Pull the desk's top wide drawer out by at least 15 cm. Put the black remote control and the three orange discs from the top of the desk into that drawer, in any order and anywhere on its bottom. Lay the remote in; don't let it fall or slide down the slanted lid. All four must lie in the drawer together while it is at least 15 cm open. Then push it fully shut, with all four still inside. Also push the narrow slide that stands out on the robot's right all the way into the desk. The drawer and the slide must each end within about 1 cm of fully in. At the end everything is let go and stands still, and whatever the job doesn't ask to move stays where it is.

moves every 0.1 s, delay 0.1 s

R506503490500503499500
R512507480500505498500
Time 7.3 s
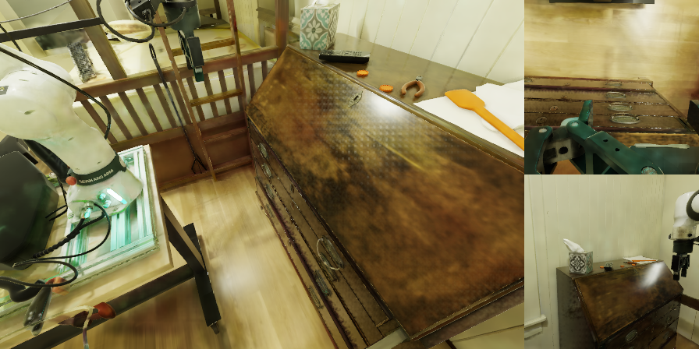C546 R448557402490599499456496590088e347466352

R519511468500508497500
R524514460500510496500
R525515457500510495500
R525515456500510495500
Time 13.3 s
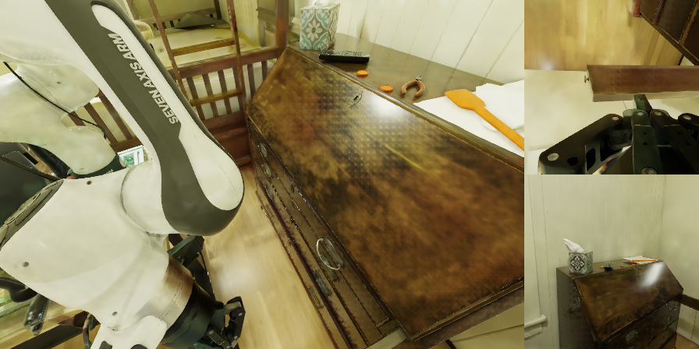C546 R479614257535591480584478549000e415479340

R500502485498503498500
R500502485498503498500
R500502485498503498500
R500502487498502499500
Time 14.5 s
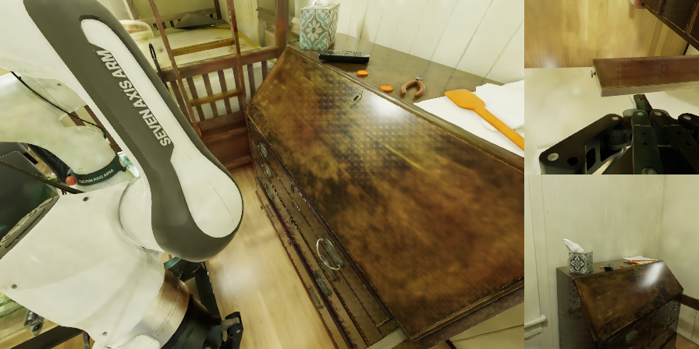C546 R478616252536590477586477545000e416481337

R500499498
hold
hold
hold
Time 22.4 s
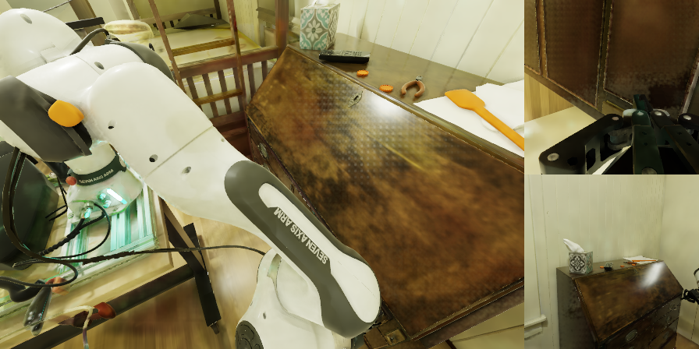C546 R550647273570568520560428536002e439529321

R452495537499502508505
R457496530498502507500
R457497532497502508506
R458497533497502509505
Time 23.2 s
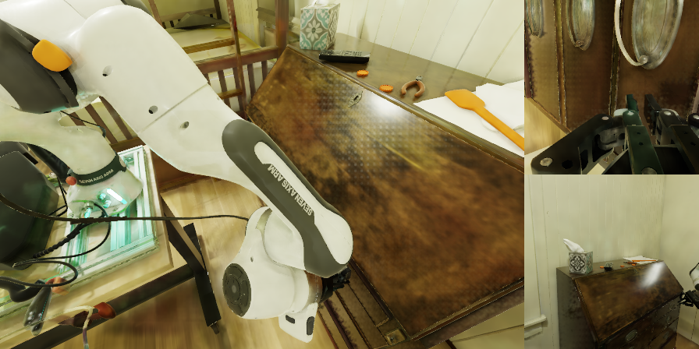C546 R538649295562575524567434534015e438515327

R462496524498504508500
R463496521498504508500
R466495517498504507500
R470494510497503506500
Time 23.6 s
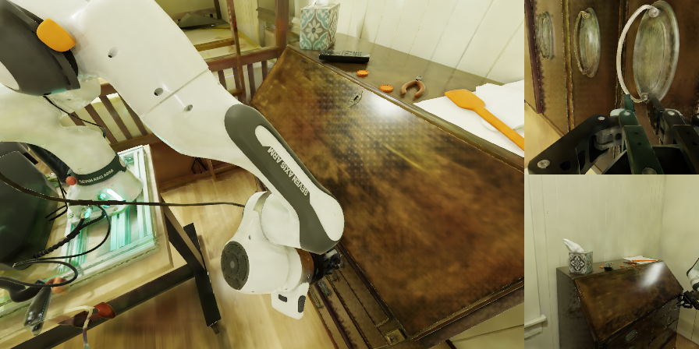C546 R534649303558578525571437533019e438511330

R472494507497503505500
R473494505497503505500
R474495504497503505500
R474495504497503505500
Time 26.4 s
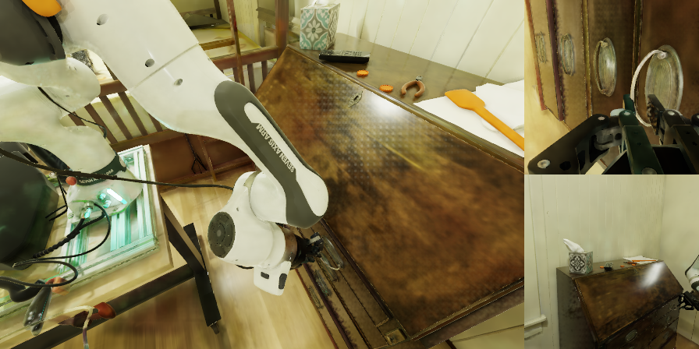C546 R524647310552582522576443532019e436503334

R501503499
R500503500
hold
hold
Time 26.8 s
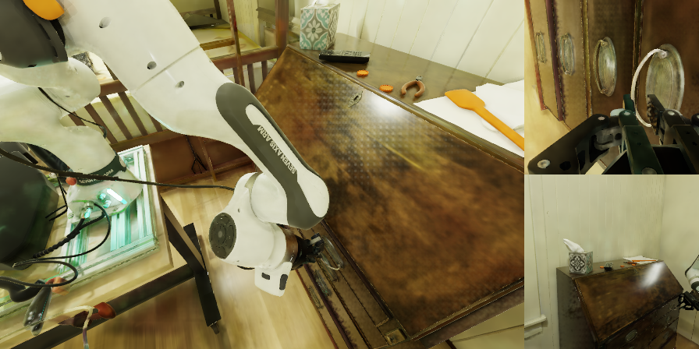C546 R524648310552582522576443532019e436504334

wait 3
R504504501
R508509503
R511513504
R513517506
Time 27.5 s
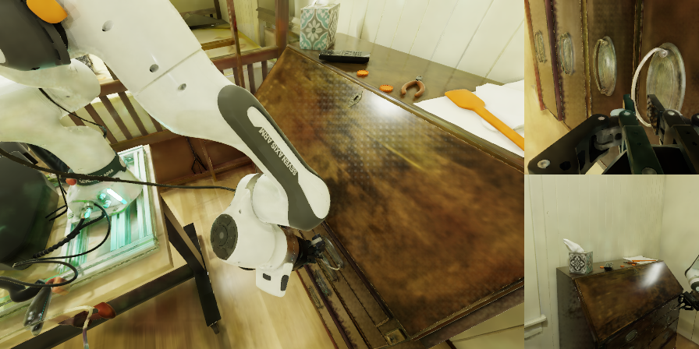C546 R526649309553582522576443532019e437505334

R513517506
R512516505
R511514504
R509512503
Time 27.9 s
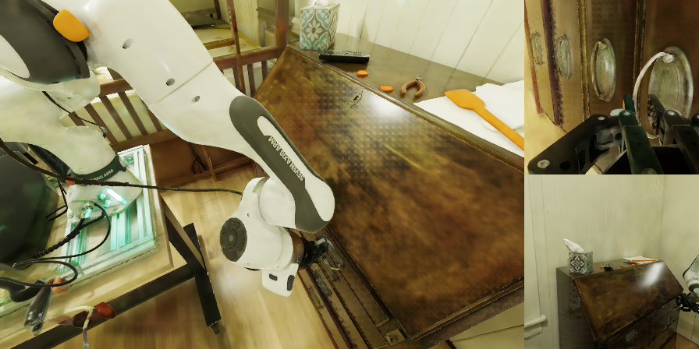C546 R528654311553582523575443532019e439509334

R509511503
R508511503
R507509502
R504506501
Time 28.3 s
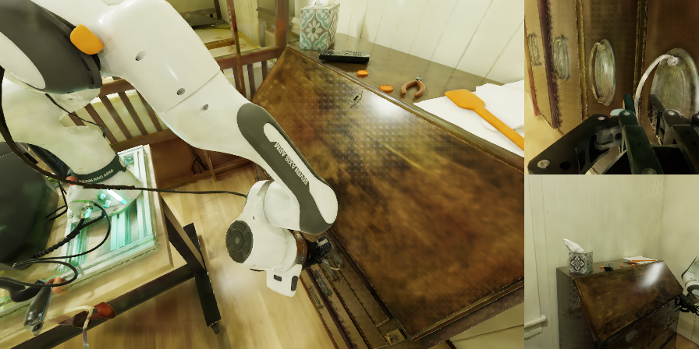C546 R530656312553582523575442532019e440512334

R503504500
R502502500
R501501500499501501481
R500502500499501501481
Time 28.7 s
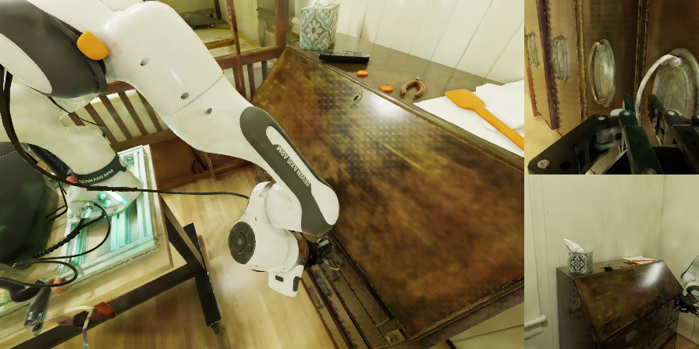C546 R531657312553582523575442532017e441513334

R500502501499501501485
R500502501499501501494
R500502501500501501495
R500502501500501501495
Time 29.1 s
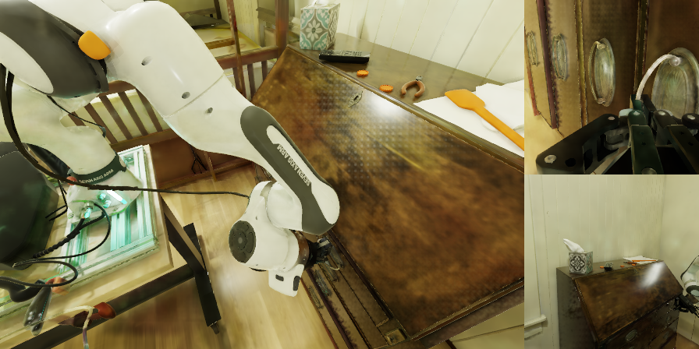C546 R531657312553582522575443532006e441513334

hold
hold
R493502498
R486502495
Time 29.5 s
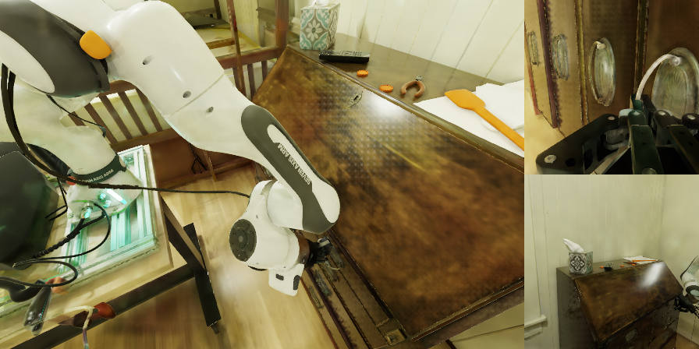C546 R531657312553582522576443532006e441513334

R473502490
R460502485
R446502479
R435501475
R433501474
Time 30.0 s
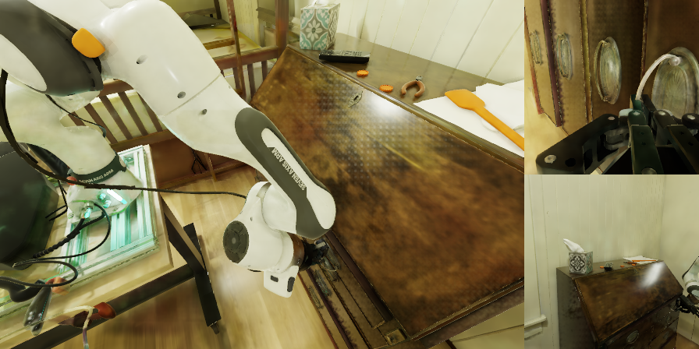C546 R526657310554582522576442531006e439511332

R430501473
R430501473
R434501475
R433501474
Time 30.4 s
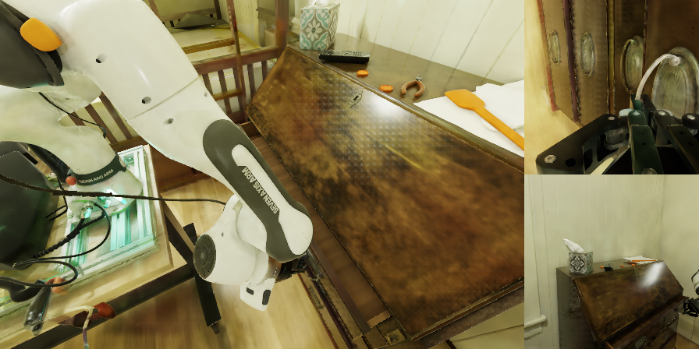C546 R514657305553582522576442530006e436507329

R433501474
R436501476
R435501475
R435501475
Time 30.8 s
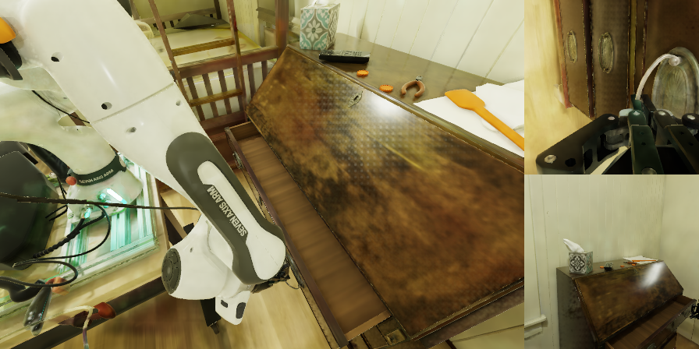C546 R500657299553582523576443530006e431503325

R438501476
R438501476
R441501478
R445501479
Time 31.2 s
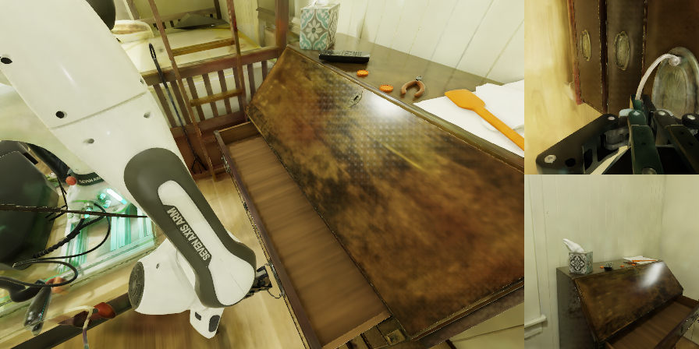C546 R489657294553582522576442530006e428501323

R451501482
R457501484
R462501486
R466501488
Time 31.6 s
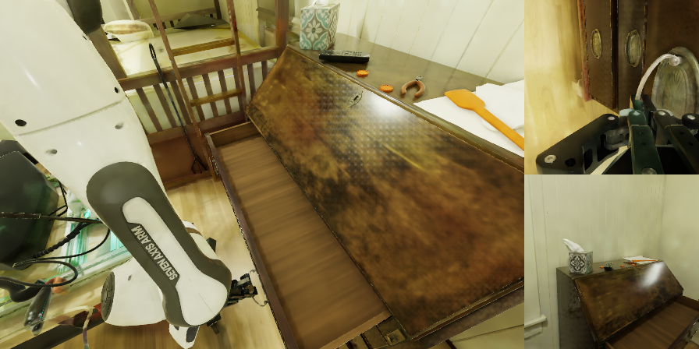C546 R480657291553582522576442530006e425499320

R469501489
R471501490
R475501491
R477501492
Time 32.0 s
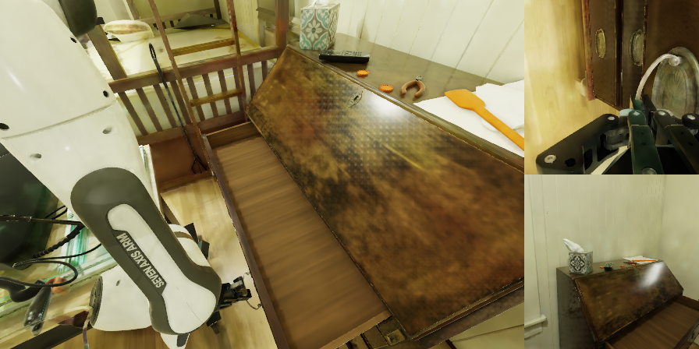C546 R476657289553582522576443530006e424499320

R482501494499498501519
R486501496499498501519
R489501497499498500517
R493499500500498500508
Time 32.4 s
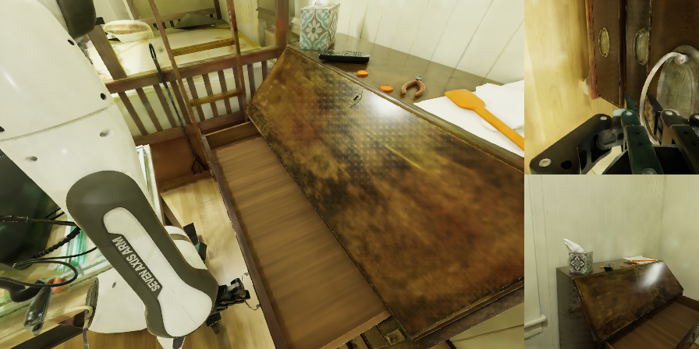C546 R474658288552583521577444530024e424499319

R496497501
R496496501
R497496501
R497496501
R497496501
R497496501
R497496501
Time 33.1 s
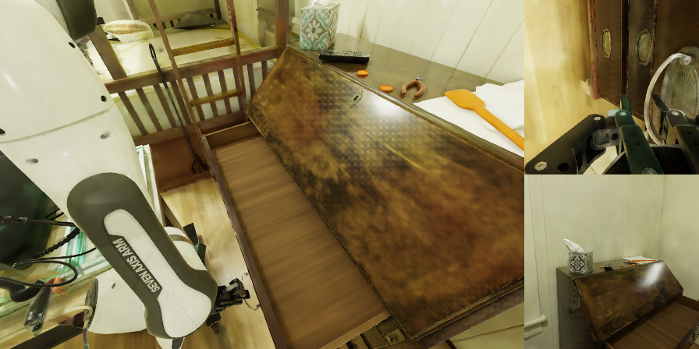C546 R474658288552583521577444530025e424499319

R497496500
R497496500
R497496500
R497497500
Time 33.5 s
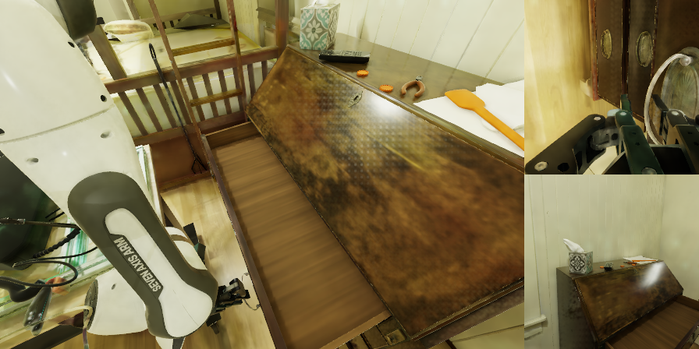C546 R473658288551583522577444531025e424499319

R497497501
R497497501
R498498501
R498499501
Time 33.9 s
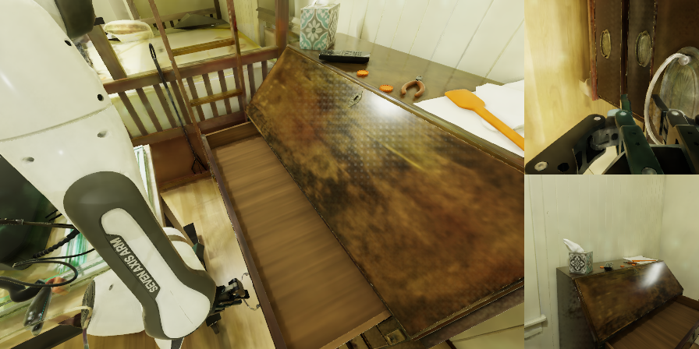C546 R473657288552582522576443531025e424499319

hold
hold
hold
hold
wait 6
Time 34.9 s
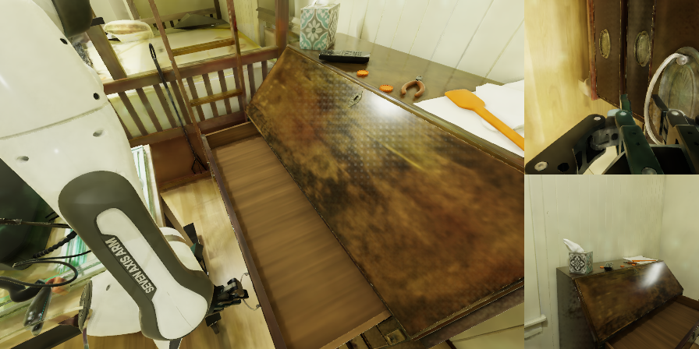C546 R473657288552582522576443531025e423498319

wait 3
R496490498
R491479496
R486462495
R482448494
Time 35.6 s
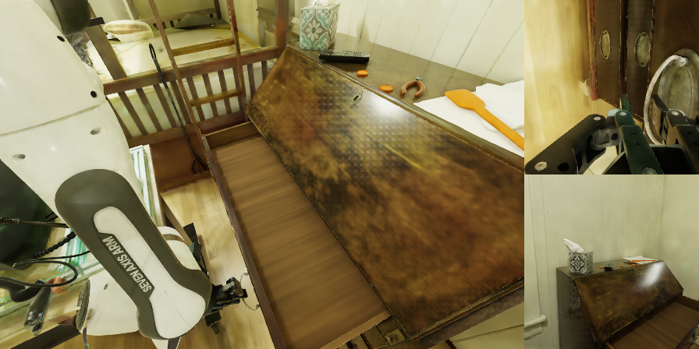C546 R471655288552582522576443532025e421495320

R487434503
R495424512
R509418526500501499500
R516416535
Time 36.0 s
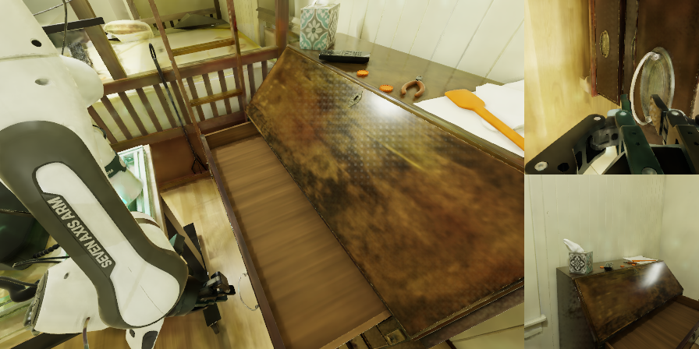C546 R467642288552583522576444533025e415486325

R515437528
R517441532497500501500
R519443534496499501500
R524442540494497502510
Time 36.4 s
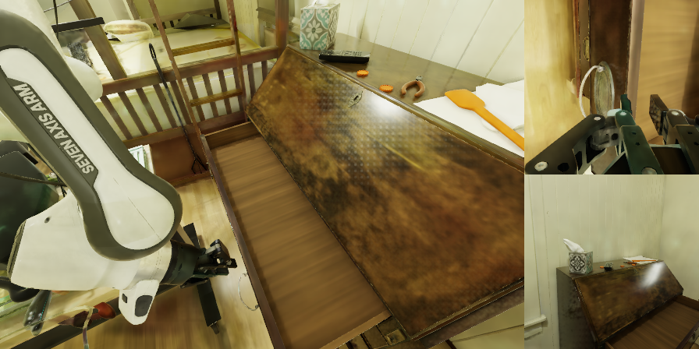C546 R471622298552582522575443535025e403473339

R530437545492496502510
R534436549490495502513
R535436551489495501506
R535437551488495501510
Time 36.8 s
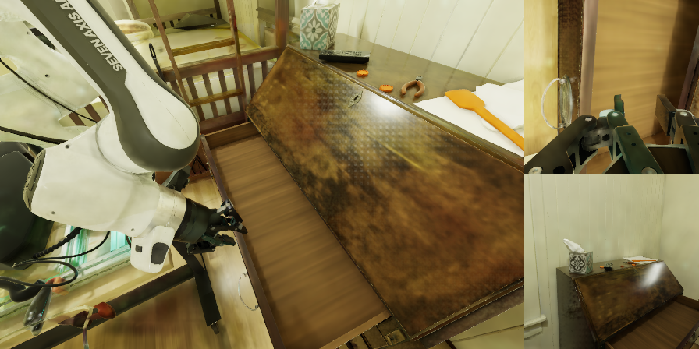C546 R479608313549585520573448545041e393466351

R534438550488495500506
R534438549488496500510
R535439549489496499506
R535439549489496499510
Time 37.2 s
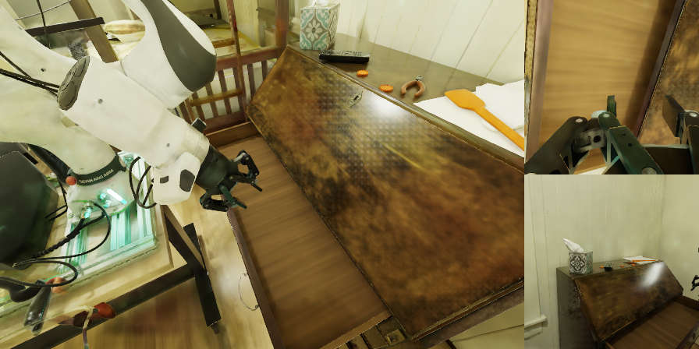C546 R487595326545588515570454555051e383463359

R536439549489496499506
R536439549489496499511
R537439549489496498506
R539440549489496498511
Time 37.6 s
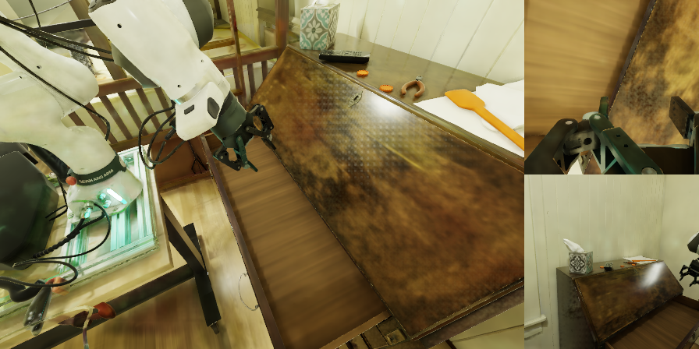C546 R495580342543590509565462566063e374462367

R541441551490496499506
R539448548492496499512
R537455544494497500507
R534460540495497500506
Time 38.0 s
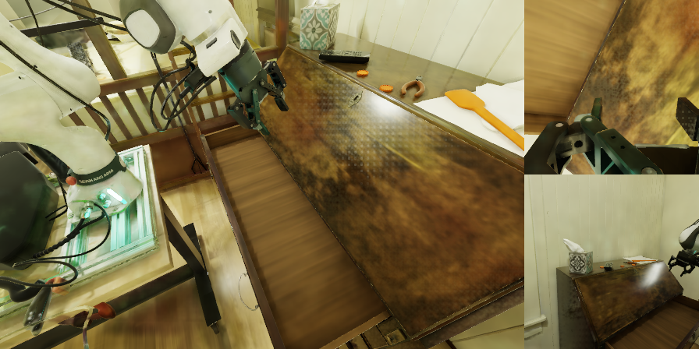C546 R504566358544590501559471575078e370462373

R528470528497499500500
R529472530497499500505
R531473534497499500505
R535471541496498500500
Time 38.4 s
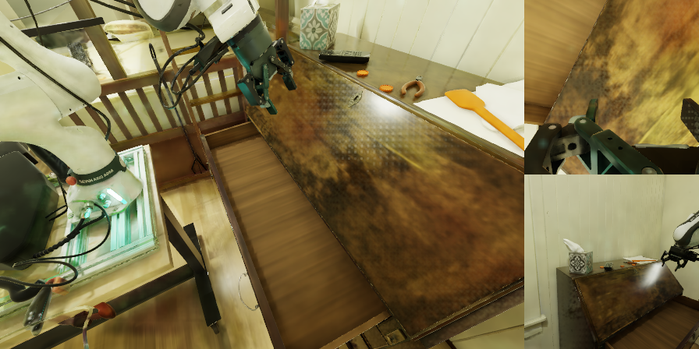C546 R509560365543590497557476579083e371463375

R532476535
R533477537498498500500
R535479539498498500500
R539478544497498500500
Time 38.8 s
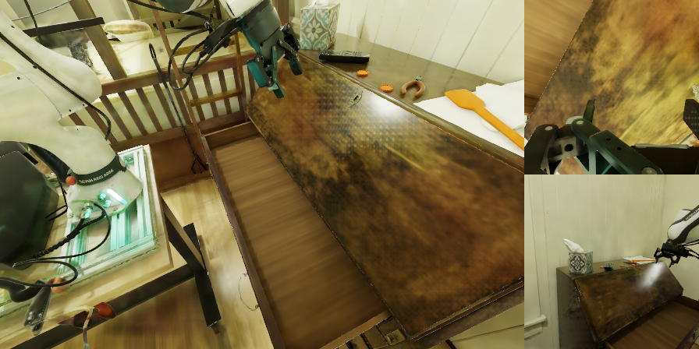C546 R513556373543590494554480582083e373463376

R535481538
R536482540499499500500
R537483541499498500500
R540482547499498500500
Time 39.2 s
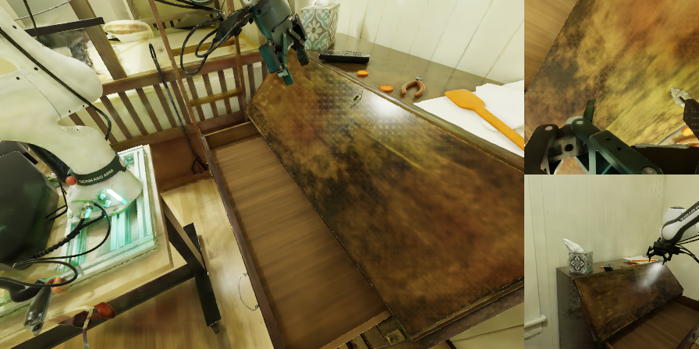C546 R520554383542590489551486585083e379463375

R535483540
R536484542501499499500
R538485543500499499500
R540485548499498499500
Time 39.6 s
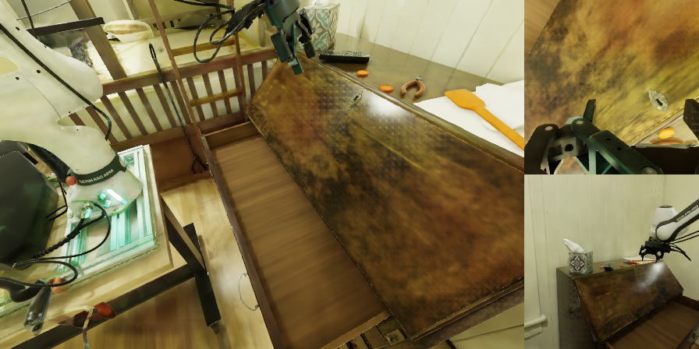C546 R525553392542590487548490587083e386464372

R535486542
R536486544502499499500
R538487545502500500500
R540487551501499500500
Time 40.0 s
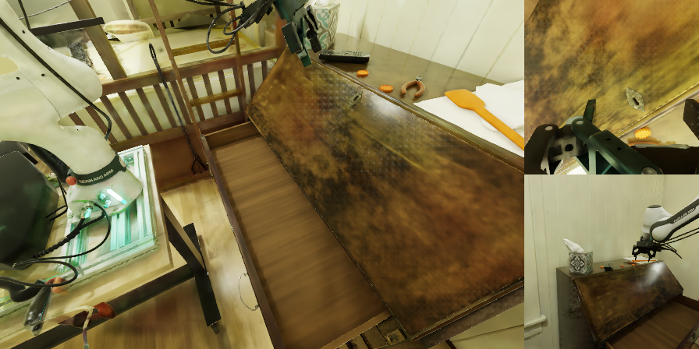C546 R532552402542589484544496590083e397466367

R535488544
R537489544502501499500
R539491542501501499500
R541491546501501499500
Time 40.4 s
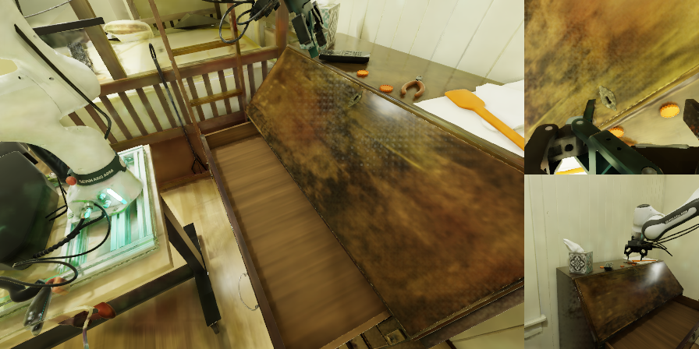C546 R537551412542589483541499591083e407470364

R535492539
R537494540502502499500
R539495539502502499500
R542495544501502499500
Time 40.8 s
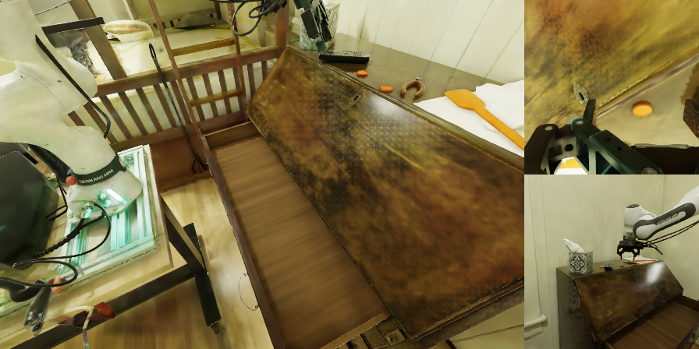C546 R544552423542589481538502593083e418477367

R535496537502503499500
R535498536503503499500
R535498533503504498500
R534497530503504498500
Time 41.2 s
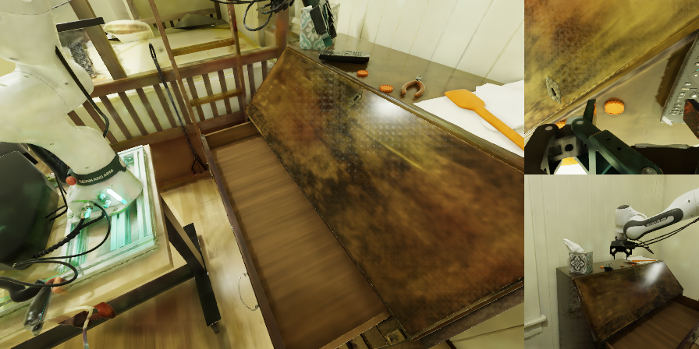C546 R550553432542589481536503593083e426484371

R532497528503504498500
R528498525502504499500
R523496517502504499500
R521496514502503499500
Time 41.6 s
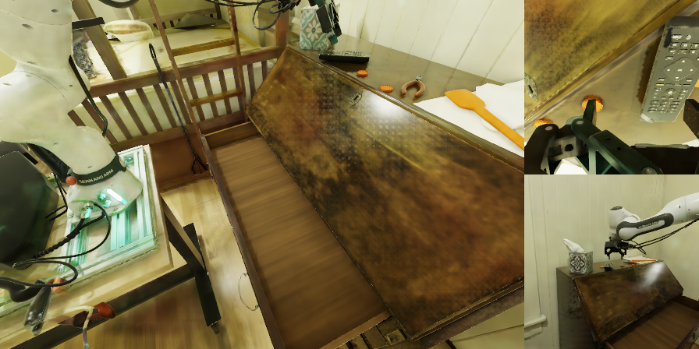C546 R555554439542589480537503593083e431491377

R519496512502503499500
R518495511502503499500
R517496511502502499500
R517496511502502499500
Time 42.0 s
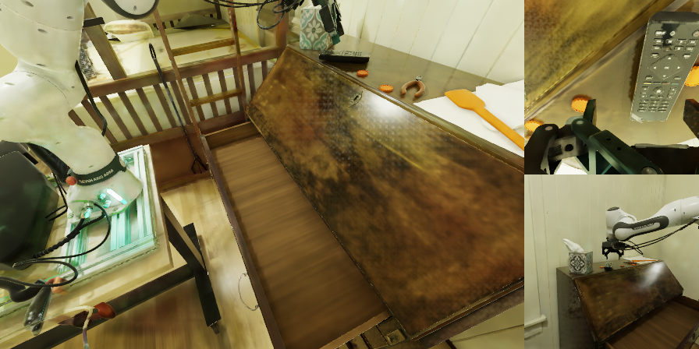C546 R558554442542589481537503593083e434496381

R517496510502502499500
R516496508502503499500
R514496506502503499500
R511495504501503499500
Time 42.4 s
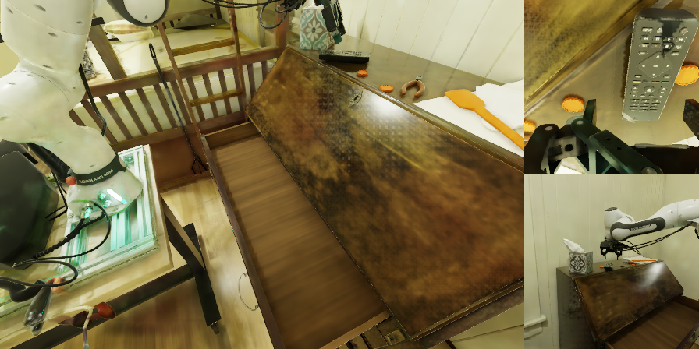C546 R560555445542589481537502593083e436499383

R510495503
R509494502
R509494502
R508493500
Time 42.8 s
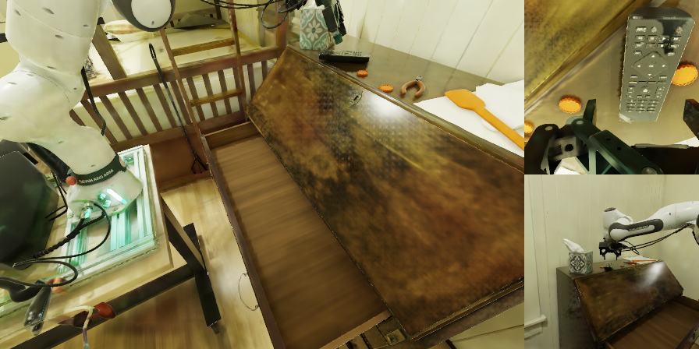C546 R561555445541589480538503592083e436501385

R506493498
R504494498
R501496498
hold
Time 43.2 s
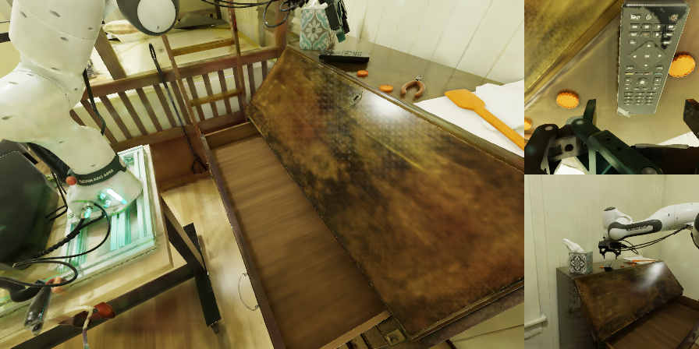C546 R563553445542589481540501592083e437502386

R498500501
R498501501
R498501500
hold
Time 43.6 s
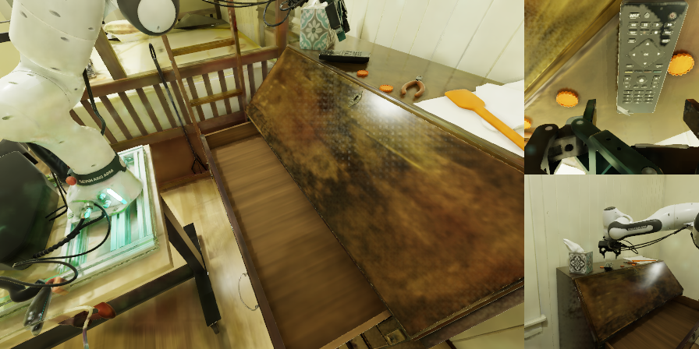C546 R563553446542589481539501592083e437503386

hold
hold
hold
hold
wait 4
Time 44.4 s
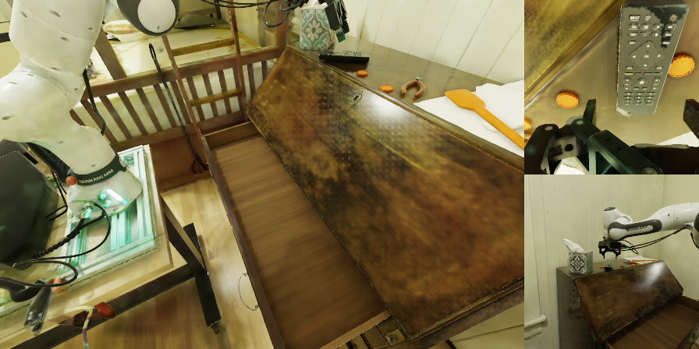C546 R563554445542589481539502592083e437502386

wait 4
R499498501
R499498501
hold
hold
